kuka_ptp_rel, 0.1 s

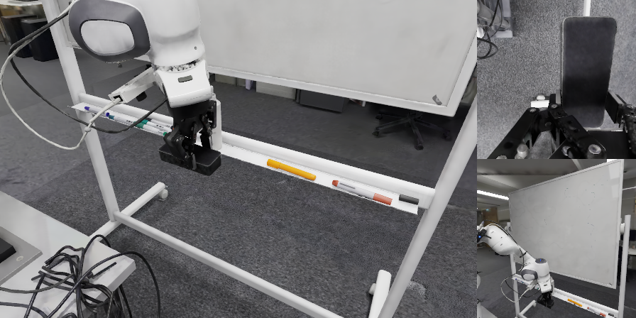R joints -35 -1 -14 -145 16 148 27, 331 -356 140, 17 1 -99, 99 0 17, 53. Camera -91 -676 479, 73 40 -55, 48 -88 0

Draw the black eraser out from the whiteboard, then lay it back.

PTP_REL {A1 0.55, A2 1.88, A3 0.68, A4 1.70, A5 0.61, A6 0.27, A7 0.75}
GRIP(12.5)
